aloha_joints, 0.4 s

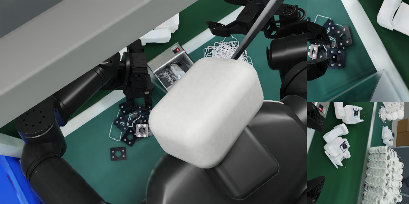R joints 19 -8 -27 -153 17 71 60, 375 -327 229, 77 24 -59, 29 -96 -1, 92. L joints -74 14 -104 -79 161 47 77, 293 14 56, -20 15 -97, -48 -88 -4, 28. Camera 73 110 1128, 19 -13 -97, -57 -82 0
[-1.284, 0.241, -1.807, -1.378, 2.811, 0.819, 1.349, 0.30, 0.335, -0.139, -0.470, -2.673, 0.296, 1.240, 1.047, 1.00]

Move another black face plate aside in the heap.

[-1.309, 0.201, -1.846, -1.326, 2.827, 0.824, 1.315, 0.30, 0.335, -0.139, -0.470, -2.673, 0.296, 1.240, 1.047, 1.00]
